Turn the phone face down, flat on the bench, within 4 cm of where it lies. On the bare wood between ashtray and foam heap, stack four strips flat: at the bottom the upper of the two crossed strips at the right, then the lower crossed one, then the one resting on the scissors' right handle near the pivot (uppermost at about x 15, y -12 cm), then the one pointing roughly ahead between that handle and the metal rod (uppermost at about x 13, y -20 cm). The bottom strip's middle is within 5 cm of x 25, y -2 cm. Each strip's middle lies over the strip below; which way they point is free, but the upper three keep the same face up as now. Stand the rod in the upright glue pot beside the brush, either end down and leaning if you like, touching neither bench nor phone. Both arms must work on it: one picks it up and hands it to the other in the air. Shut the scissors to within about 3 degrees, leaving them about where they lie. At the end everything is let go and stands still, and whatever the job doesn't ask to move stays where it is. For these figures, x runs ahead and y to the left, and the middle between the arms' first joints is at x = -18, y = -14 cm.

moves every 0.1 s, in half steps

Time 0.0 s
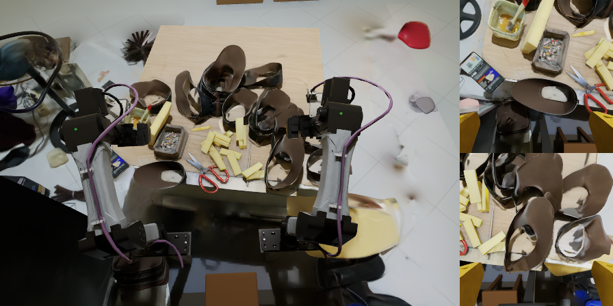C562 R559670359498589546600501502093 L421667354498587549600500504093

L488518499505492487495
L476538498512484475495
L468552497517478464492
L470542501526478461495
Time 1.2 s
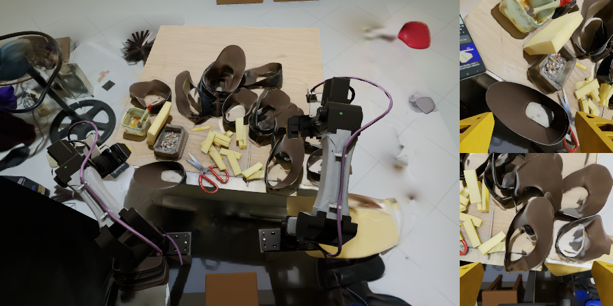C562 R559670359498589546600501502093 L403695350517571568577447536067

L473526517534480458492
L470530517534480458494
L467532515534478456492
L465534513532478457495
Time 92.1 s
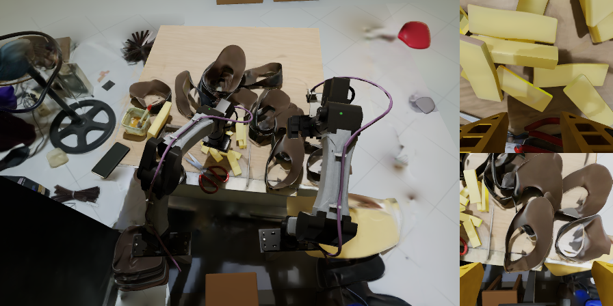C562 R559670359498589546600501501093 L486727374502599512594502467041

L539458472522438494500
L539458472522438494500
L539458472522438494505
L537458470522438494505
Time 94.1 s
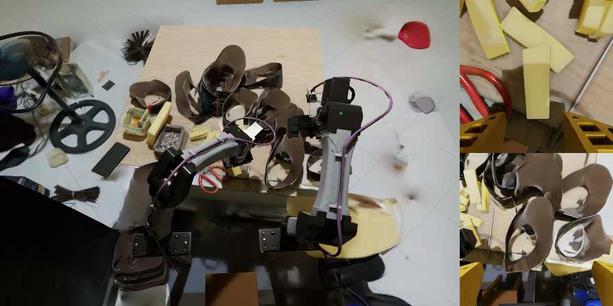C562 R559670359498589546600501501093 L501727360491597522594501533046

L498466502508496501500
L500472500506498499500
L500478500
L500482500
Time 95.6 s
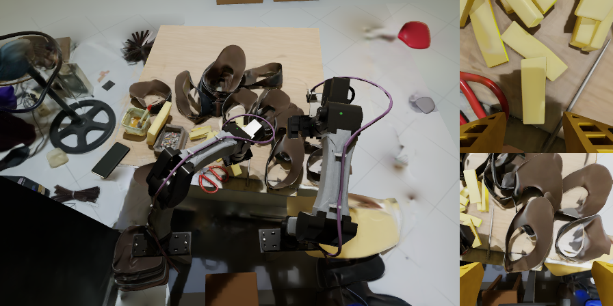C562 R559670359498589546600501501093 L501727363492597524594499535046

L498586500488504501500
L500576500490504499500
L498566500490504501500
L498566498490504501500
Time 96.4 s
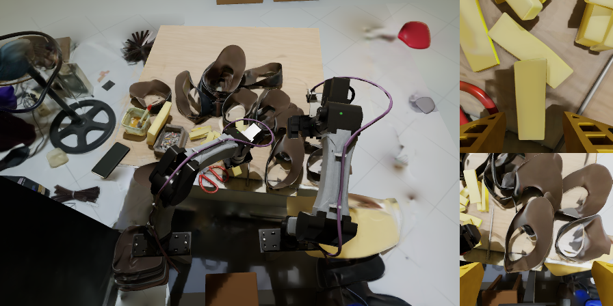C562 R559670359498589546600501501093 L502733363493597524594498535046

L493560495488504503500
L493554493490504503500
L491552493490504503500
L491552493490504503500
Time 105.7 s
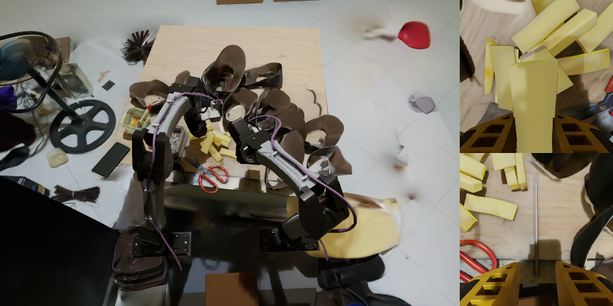C562 R516713358504593536599499490027 L467720390512599504541499409024

L502496500
hold
hold
hold
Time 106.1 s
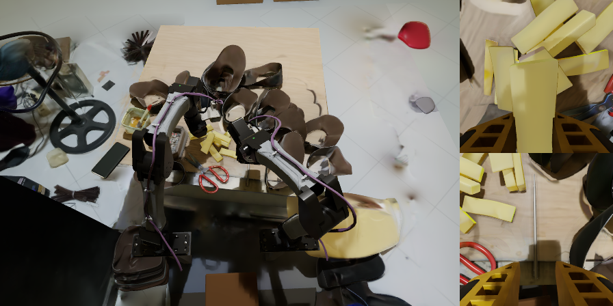C562 R516714359506593536599498489027 L467720390513599504541498409024

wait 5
L491506527
L483514554
L478532562
L475558551494500503500
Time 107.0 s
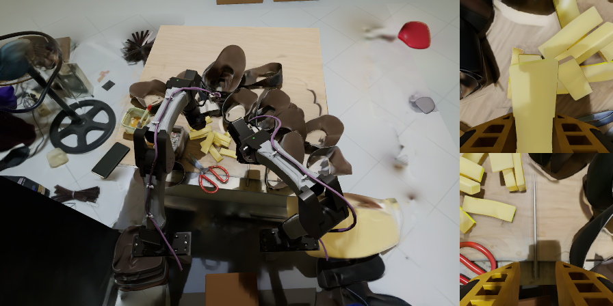C562 R516714359506593536599498489027 L465719399514599509542502409024

L482580518488502503500
L494582505490502503500
L500568500
L500562502
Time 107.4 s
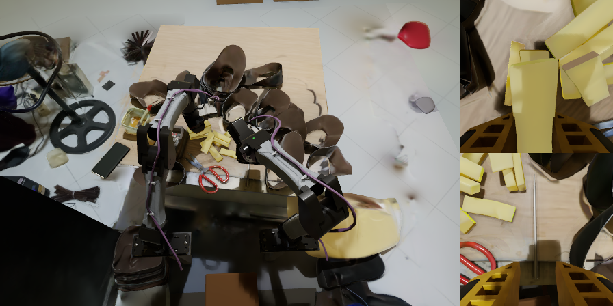C562 R516714359506593536599498489027 L463727400513599505542499409024

L502554504
L503548506
L502542502
L500540500
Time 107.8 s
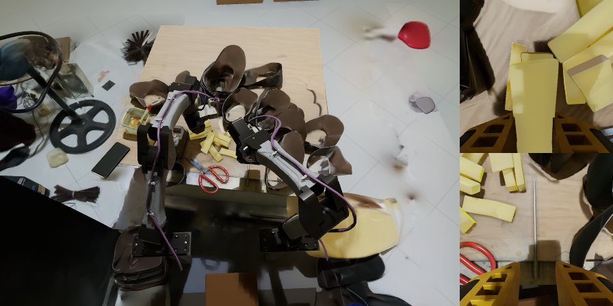C562 R516714359506593536599498489027 L464729400513599506542500409024

L500538498
L500536498
L500536498
L500536498
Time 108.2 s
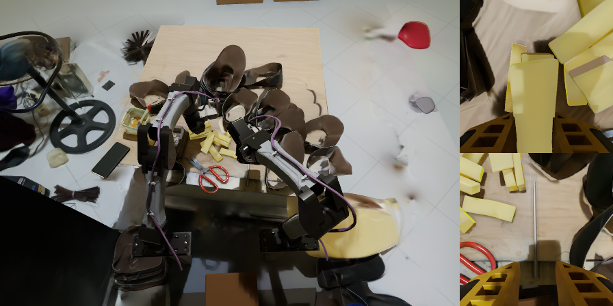C562 R516714359506593536599498489027 L464730400513599506541500409024

L500532498496502500515
L500522498498502500515
L500508500500500500510
hold
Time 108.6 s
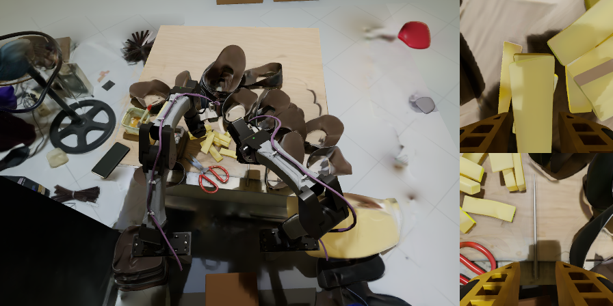C562 R516714359506593536599498489027 L464734400512599504541498409038

L500496502
L502496500
R498532500492498501500 L500496500
R498562502484498502500 L500496500
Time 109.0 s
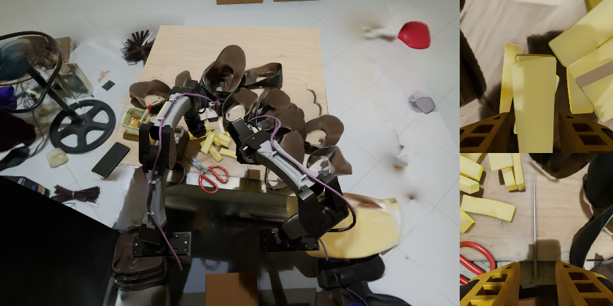C562 R516716358506594535599497489027 L464734400512599504541499409038

R496570502484500504500 L500496500
R495576509486500505495 L500488498
R493572515491500509495 L500480500
R492556517493498509500 L500480500
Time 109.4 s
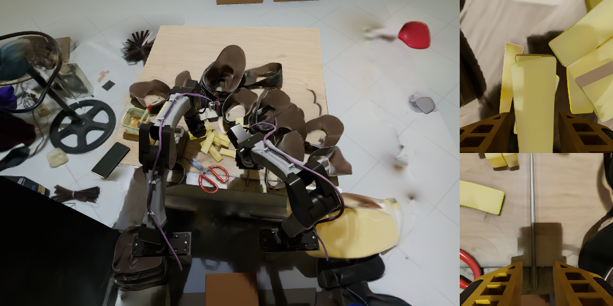C562 R517729357507597525599495489023 L464734400512599504541499409038

R491560515497498508500 L500472500
R491558515503498508500 L500464498
R493546513503498508500 L500466498
R493534515503498506500 L500452496
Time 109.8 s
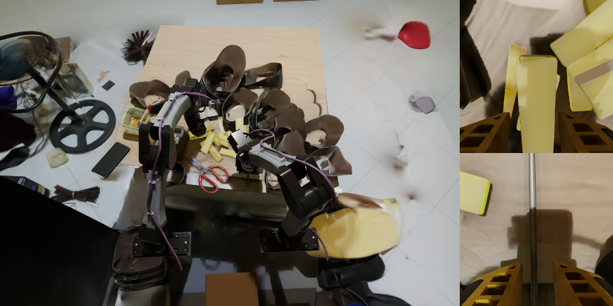C562 R517738357507597522599496489023 L464732401513599505541499409038

R492520519505498508500 L499442492
R494516517505500506500 L499438492
R499514510 L500446484
R499510510 L500454476
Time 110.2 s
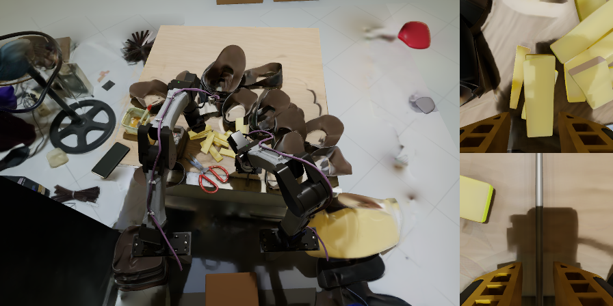C562 R516740358505597524599497489023 L464727401513599505541500409038

R501506508 L497458474
R501506506 L498454478
R503506506 L498448482
R503504506 L498442482
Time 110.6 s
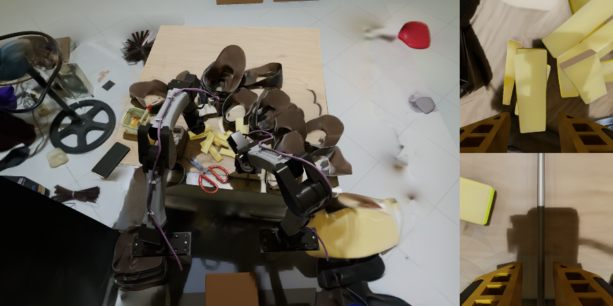C562 R515741358505597524599498489023 L463727399512599502541497409038

R502504504 L498438482
R502504504 L498436484
R502504504 L499436488506500499500
R500504502 L499442490506500499500
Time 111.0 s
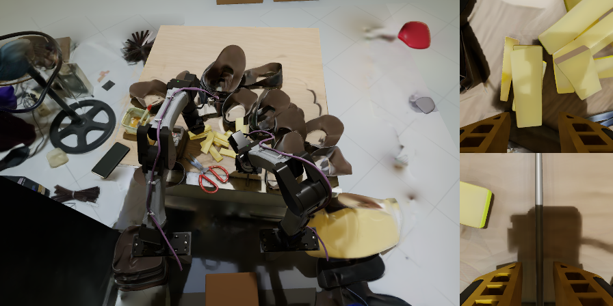C562 R516741359504597524599498489023 L463725398512599501541496409038

L499446492506498499500
L499448494506498499500
L499448494508498499500
L500452496508500499500
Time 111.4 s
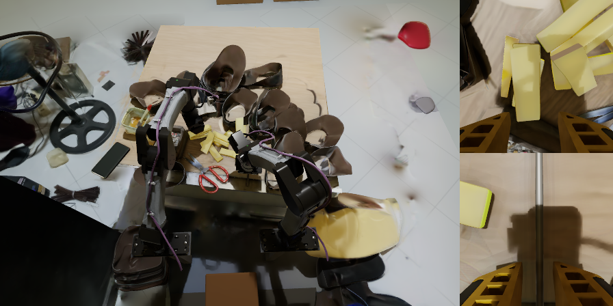C562 R516741359504597524599498489022 L463722397512599502541497409038

L500464496
L500486498
L500506498
L500514498
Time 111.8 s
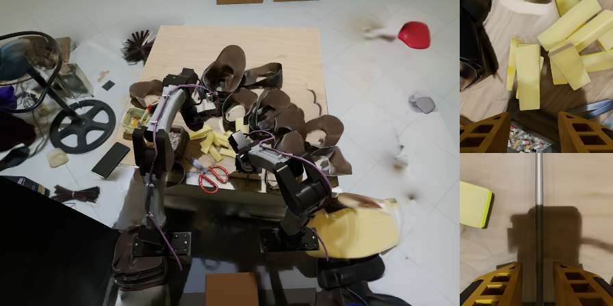C562 R516741359504597524599498489022 L463717397513599505541500409038

L500512500
L500512500
L500512500
L500512500
L500512500
L500512500
L500512500
L500512500
L500510500
L500510500
L500510500
L500510500
L500510500
L500508500
L500504500
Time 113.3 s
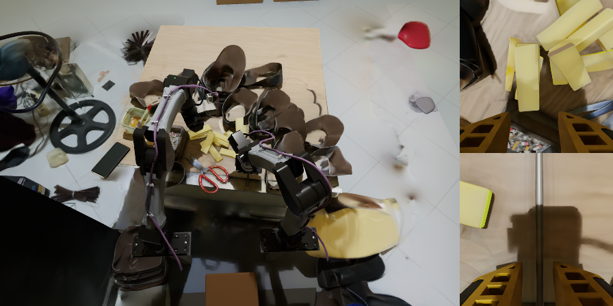C562 R516741359504597524599498489022 L463718397512599505541499409038

hold
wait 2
R500502500500498502495
R500502500500498502495
R500502500500500500490
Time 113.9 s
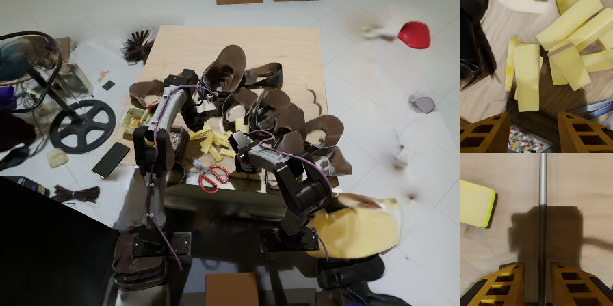C562 R515741359503597524599499490016 L463718397512599504541499409038

R504502500500500498491
R504500500500500498493
R504500498500500498495
R502502498500500498495
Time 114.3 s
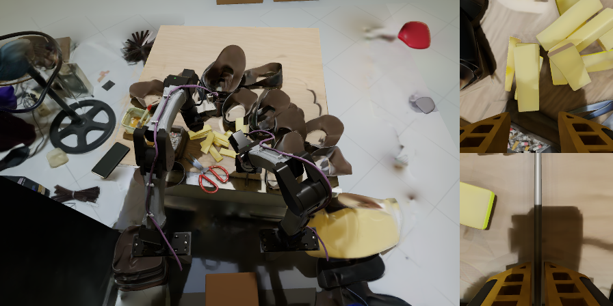C562 R515741359503597524599499490006 L463718397512599504541499409038

R502500498500500498495
R502500498500500498495
R502500498500500498505
R502488496 L501492492497488488500
R501476492 L504484482494478478500
R495448486503494510500 L506476475493470469500
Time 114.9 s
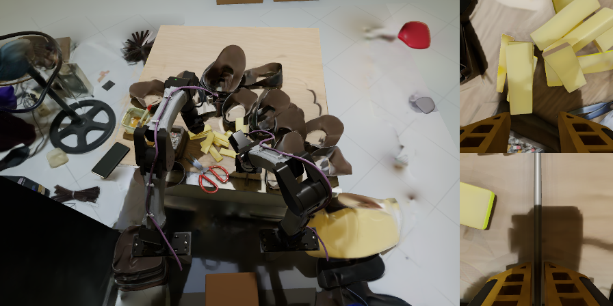C562 R515741359503597524599499490006 L464721394514599499545493411038

R490418485506490522500 L510456479496468464500
R488410483509488525500 L507436489505470465500
R482408482507484529500 L509420493508468463500
R476418476505480530500 L513418487508466459500
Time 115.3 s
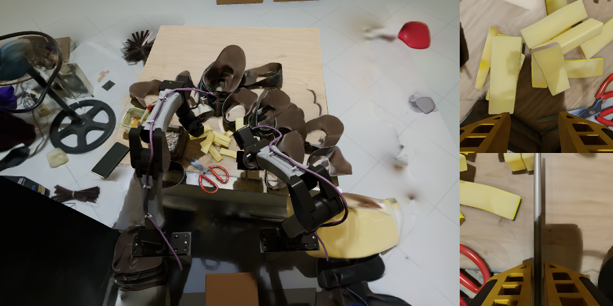C562 R514730359490595530599512495006 L464721390526596497557482420038

R463424475504476536500 L514420481506464455500
R452420483506474542500 L514422481503462453500
R435424490509472547500 L515422485505460453500
R421428498511470551500 L517420484505460453500
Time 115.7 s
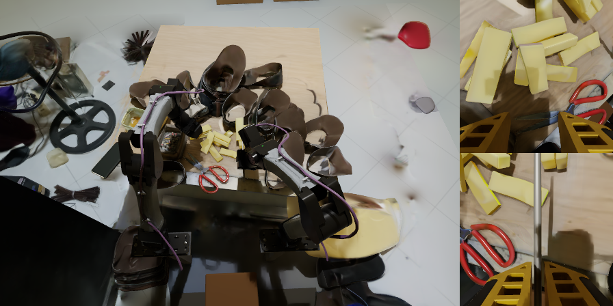C562 R509723356473592529596527505006 L464716385542591499567468433038

R412430507515470553500 L517420484505460453500
R407428517520470556500 L517418486505460451500
R408424521522470558500 L515418488505460451500
R406424521524470560500 L515420488505460451500
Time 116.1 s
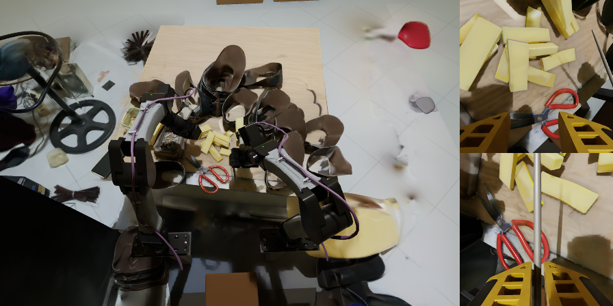C562 R499718356451583527587547516006 L465712380556583504573453450038

R406424523524470560500 L515418488507460453500
R406424523524470558500 L515418488507462453500
R410426523524472556500 L513416493510464455500
R416430520521474552500 L512420497510468457500
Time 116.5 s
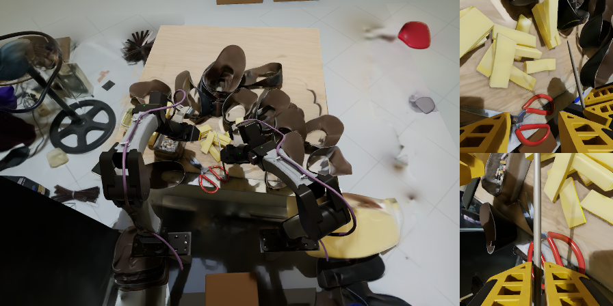C562 R488713359432568526573562528006 L466708376567573513573439467038

R425432515519478548500 L510426499510472461500
R443438514516484537500 L510426499510472463500
R459444508513488529500 L508428497511474465500
R468452503510490521500 L508426497513476467500
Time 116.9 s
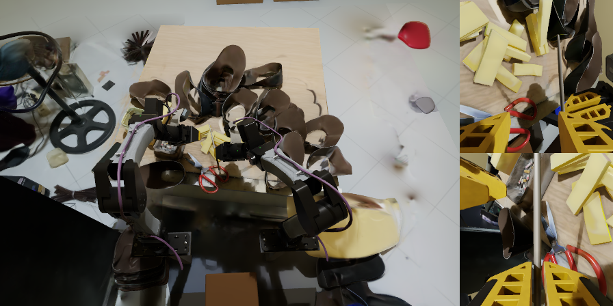C562 R484710361423559525564569534006 L467705373573565521568429481038

R474458501508490517500 L504432504515484472500
R476462498508492515500 L505434506516486474500
R478464500507492513500 L502436504516486476500
R480468500507494511500 L504438498514484475500
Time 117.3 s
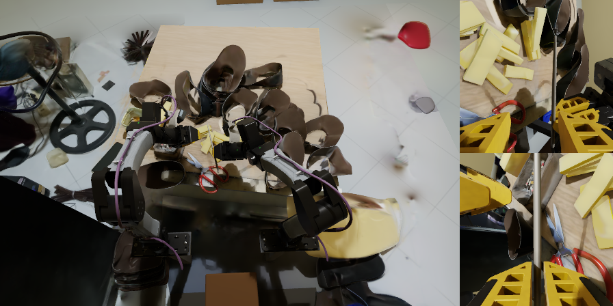C562 R482708361420556524560571536006 L468703372576559527564424489038

R486474501505496510500 L502434496516482474500
R490480503505498506500 L502434502518488478500
R496484504 L501440508519492484500
R498488504 L501444510519498488500
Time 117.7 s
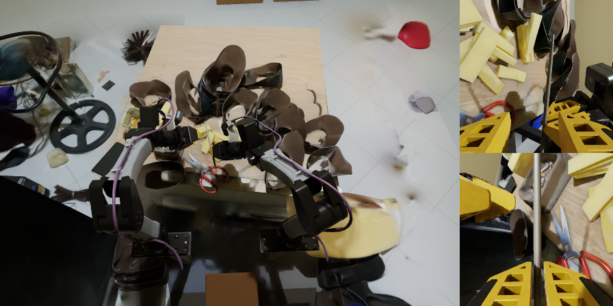C562 R480707361418553523558572537006 L468701371577555532559420494038

R498490504 L499450506519500490500
R498490504 L498452504519502492500
R500490504 L498454504519502492500
R500492504 L500458502518502494500
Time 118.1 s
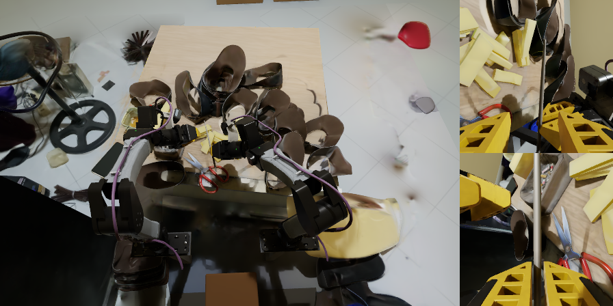C562 R480706361418553524558572538006 L468697372578551535557419491038

R502494502 L502472502512502497500
R502496500 L502488502506502497500
L500498502
hold
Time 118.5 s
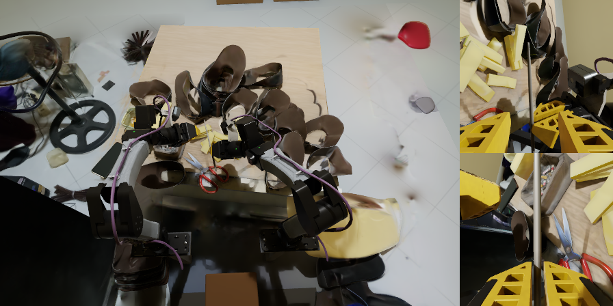C562 R480706361418552524557572538006 L468694372580548537556418487038

L498504502
L498504502
L498504500
L498504500
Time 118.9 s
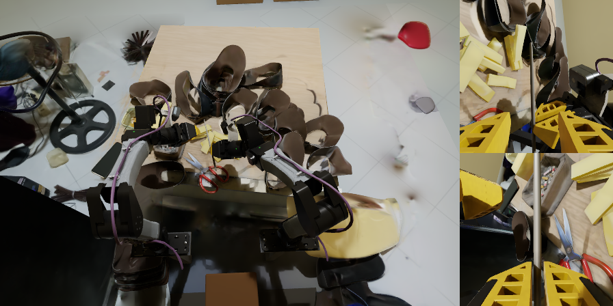C562 R480705361418552524557572539006 L468694372580548537556418487038

R502504500 L500504500
R502504500
R502504500
R502504500
R502504500
R502504500
R502504500
R502504500
R502504500
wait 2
L515512513
L528520521
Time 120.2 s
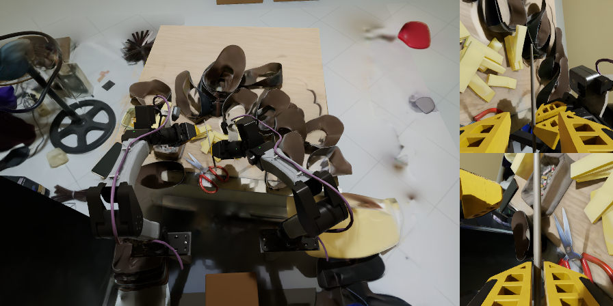C562 R480705361418552524557572538006 L468695373580548536556418487038

L528520523
L528518523500496502495
L522516524502494502495
L520514524502494502494
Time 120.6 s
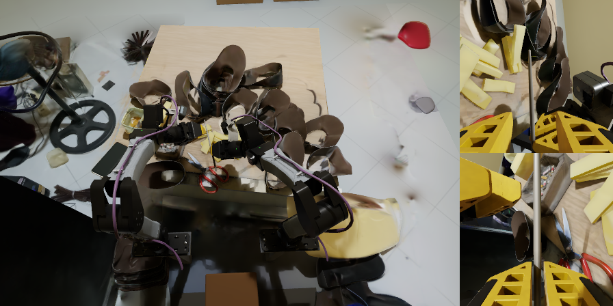C562 R480705361418552524558572538006 L473697375580549536556418487033

L518516522
L516514521
L512510517
L512510515
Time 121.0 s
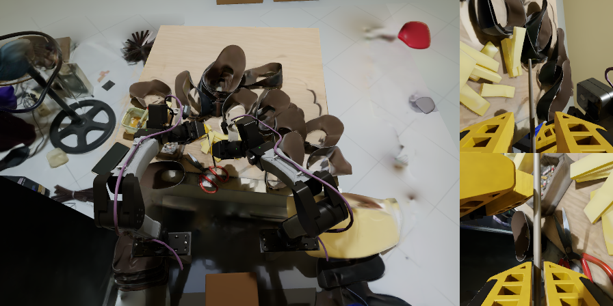C562 R480705361418552524558572538006 L475699377580549536556418487031

L511512513
L513514513
L513514511
L509510509
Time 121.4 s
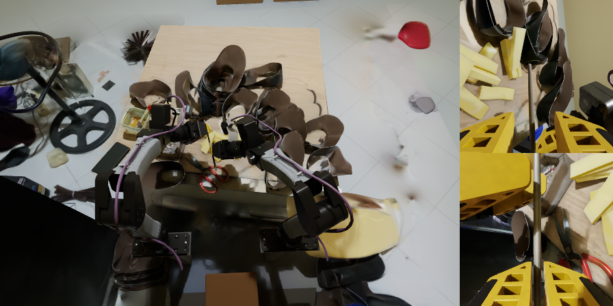C562 R480705361418552524558572538006 L477700378580549536556418487031

L505506508
L501504508
L501506506
L502506504
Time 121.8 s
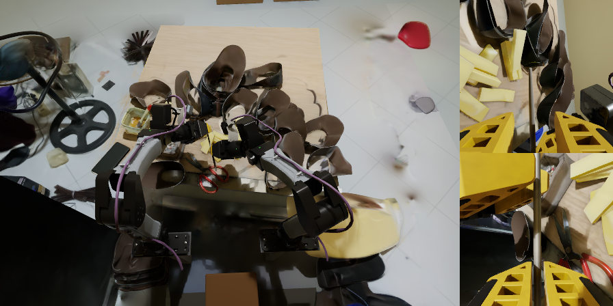C562 R480705361418552524558572539006 L477700378579549537556418487031

L502504502
hold
hold
hold
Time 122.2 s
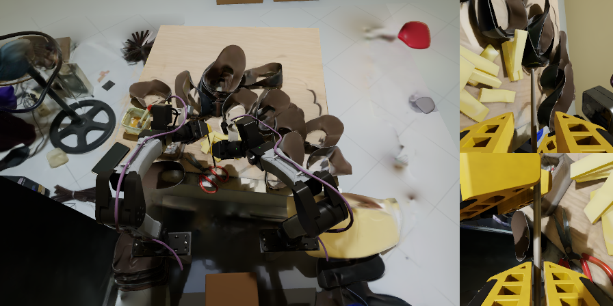C562 R480705361418552524558572539006 L478701379579549538557418488031

hold
hold
L500500500500500500469
L500500500500500500469
L500500500500500500488
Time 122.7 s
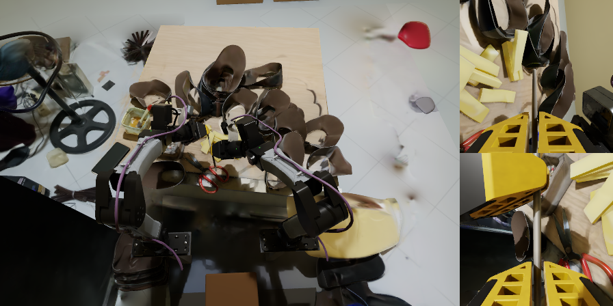C562 R480705361418552524558572539006 L478701379578549538557419488004

hold
hold
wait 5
R500500500500500500525
R500502500500500500525
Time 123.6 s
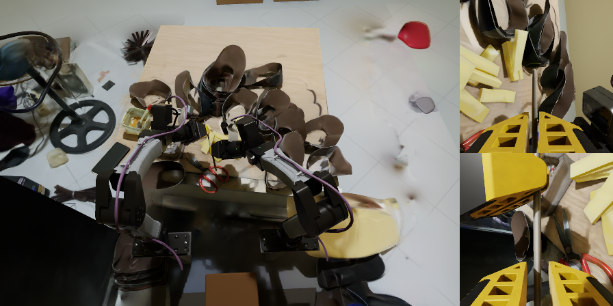C562 R480705361418552524558572539022 L478701379578549538557419488004

R500500500500500500515
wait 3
R516490494
R533480491
R550470481
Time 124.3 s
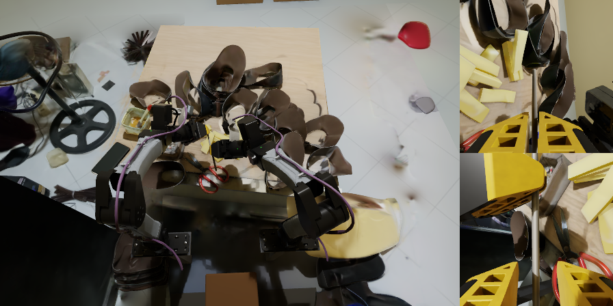C562 R481705361419553525558572539030 L478701379578549538557419488004

R562464472498498498500
R550482461495492488500 L475486488
R538502454490488481500 L452470479
R526510455490488477500 L441462468
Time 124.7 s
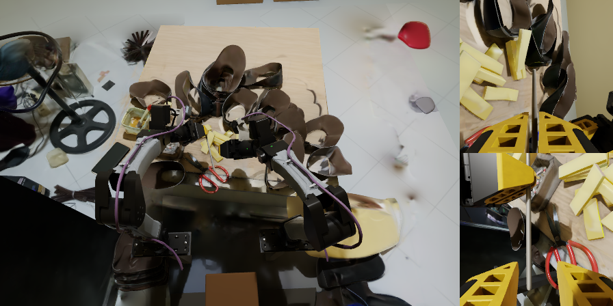C562 R490701358422557525562568539030 L474702378577551538558419491004

R522514462491490475500 L427446469504504504497
R521516466493492473500 L427432473511508509497
R519514472495494474500 L436428480513510511497
R513514473497494474500 L432434487516512517497
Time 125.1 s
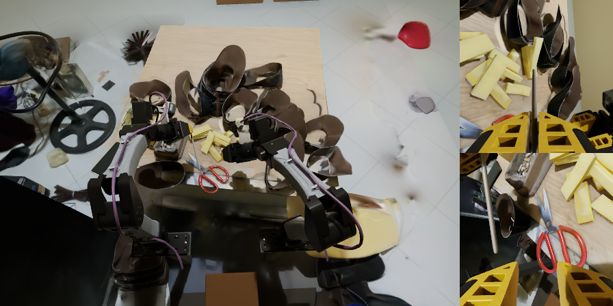C562 R493704355428566521568562540030 L461697378574554541562423490004

R509516473499492474500 L431446489514512521497
R506516475499492474500 L425454495512512523497
R504516480501492474505 L420468502511510527497
R502518482501492472505 L416480502507508529497
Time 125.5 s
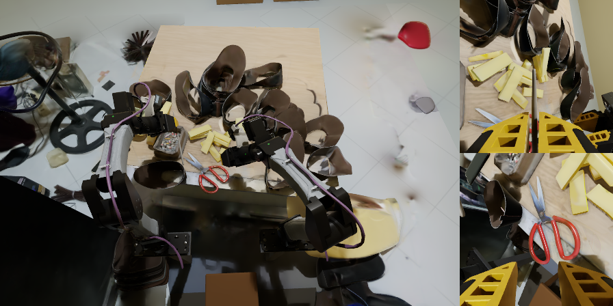C562 R493706352435573519572553544033 L449690381568558545571432482004

R500522484501490472500 L418482500507508529497
R498528484501490470505 L416480502507506531497
R497534486501488466505 L416480504509506531497
R496536484501488466500 L416482506509506531497
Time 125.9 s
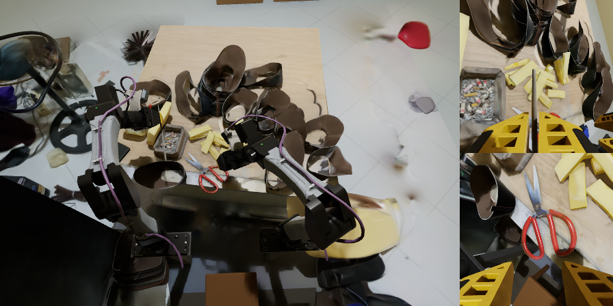C562 R491708350443580517575542550039 L435687385559565548580445477004

R495534486503488466500 L414486506507506531497
R493534489504488463500 L412490509507506531497
R493534491504486463500 L414490508507506531497
R493534493505488465508 L412494509507506531497
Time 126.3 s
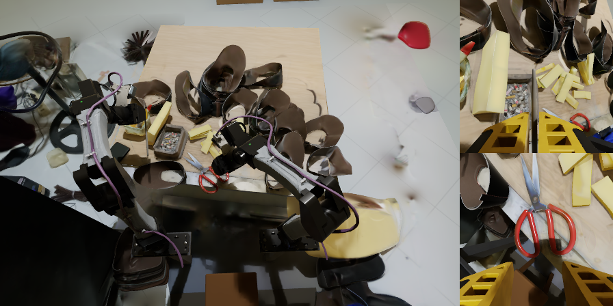C562 R488712348453587516576530558041 L421687389548570552587459474004

R497534492503488466508 L413494511509506531497
R497532490503488468500 L413496513509506529497
R497530490503488468500 L413498513509504529497
R497530490505488467500 L411498515509504529497
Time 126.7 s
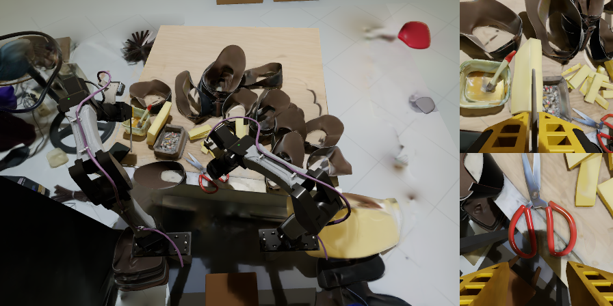C562 R485715347463592515574519565047 L407688393538573556592473472004

R499528492505490469500 L415496514509504529497
R503524494501494474500 L433492511506504523497
R505522493502494476508 L443492510506504522497
R508520495500496478508 L451490509506504520497
